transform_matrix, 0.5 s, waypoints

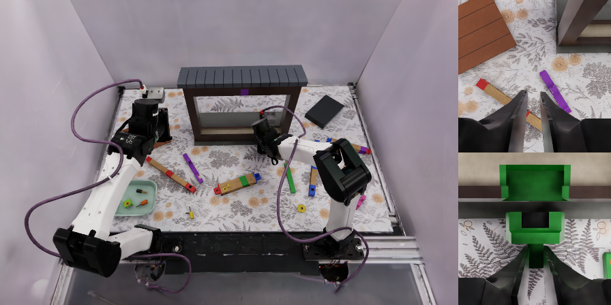R 399 -100 37, 69 0 -72, 1 -100 1, 14. L 330 251 259, 81 -1 -58, -1 -100 1, 14. Camera -179 23 949, 51 2 -86, 0 -100 -2
right matrix: 0.722 0.009 0.691 0.399 0.011 -1.000 0.001 -0.100 0.691 0.007 -0.723 0.037; gripper: 0.014
left matrix: 0.582 -0.009 0.813 0.330 -0.001 -1.000 -0.010 0.251 0.813 0.005 -0.582 0.259; gripper: 0.014

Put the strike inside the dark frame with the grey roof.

right matrix: 0.713 0.008 0.702 0.405 0.002 -1.000 0.009 -0.098 0.702 -0.005 -0.713 0.043; gripper: 0.000
left matrix: 0.581 -0.008 0.814 0.330 0.000 -1.000 -0.010 0.251 0.814 0.006 -0.581 0.259
